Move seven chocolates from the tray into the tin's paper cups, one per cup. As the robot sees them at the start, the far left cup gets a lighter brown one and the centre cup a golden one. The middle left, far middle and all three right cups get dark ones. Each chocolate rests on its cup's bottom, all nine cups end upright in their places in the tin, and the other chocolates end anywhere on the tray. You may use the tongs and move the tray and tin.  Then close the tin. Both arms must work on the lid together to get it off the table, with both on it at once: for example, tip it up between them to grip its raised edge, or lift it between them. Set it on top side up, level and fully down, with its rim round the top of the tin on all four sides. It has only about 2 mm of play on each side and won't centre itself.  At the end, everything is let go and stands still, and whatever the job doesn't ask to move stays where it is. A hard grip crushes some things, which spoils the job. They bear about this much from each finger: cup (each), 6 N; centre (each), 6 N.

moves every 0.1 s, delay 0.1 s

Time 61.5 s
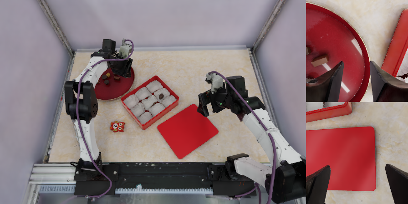C561 R551699360453571553583515554088 L454715419542579544580489441043

L471496506500511502507
L472496505499512501507
L469494510500513501506
L475494507500511501500
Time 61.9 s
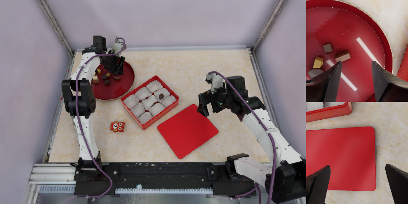C561 R551699360453571553583515554088 L443715425543580542577492436049

L473501503499511501500
L474506502498512501500
L471508507499513501500
L478507503498510500500
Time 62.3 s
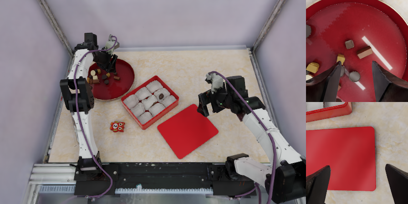C561 R551699360453571553583515554088 L432716430543580541572496431050

L485516499499508500500
L495521498500507499500
L501523502503507499500
L501523505504506498500
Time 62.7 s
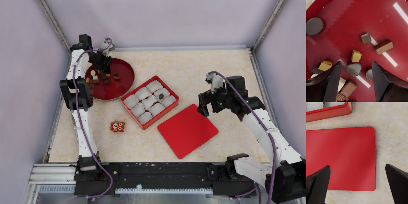C561 R551699360453571553583515554088 L425723432543582539570497428050

L501522504503505499500
L501517503502503499500
L503515500
L504514498500502499500
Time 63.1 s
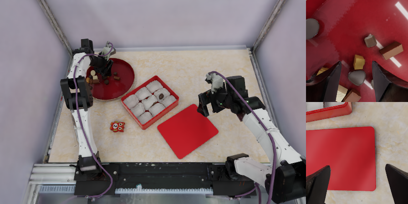C561 R551699360453571553583515554088 L424730433543581539568499427050

L504512497
L503508498499501499500
L503507498
L504509497498501500500
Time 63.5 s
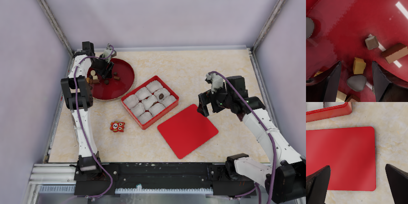C561 R551699360453571553583515554088 L424733433543581540568500427050

L504511495
L504510494
L504508494
L504506494
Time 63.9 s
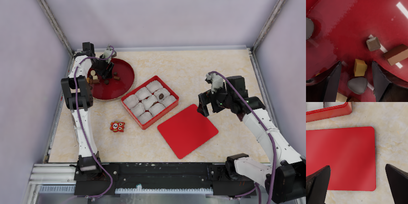C561 R551699360453571553583515554088 L424734433543581540568500427050

L504506494
L504506494
L503506494
L502506494
L501505494
L501505494
L501505494
L502505493497500500490
L503505492497500500490
